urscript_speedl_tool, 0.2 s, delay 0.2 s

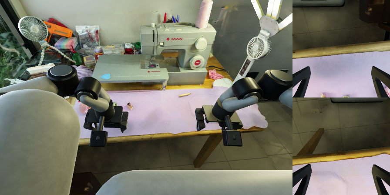R 234 451 282, -3 100 0, -100 -3 2, 89. L -130 451 278, -3 100 -1, -100 -3 0, 89. Base. Camera 545, 0 72 70, 100 0 0

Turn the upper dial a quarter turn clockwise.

speedl(in_tool([0.000, 0.000, 0.000, 0.00, 0.00, 0.00]), a=5) # right
rq_move(3) # right
speedl(in_tool([0.000, 0.000, 0.000, 0.00, 0.00, 0.00]), a=5) # left
rq_move(2) # left
set_base([0.049, -0.011, 0.02])
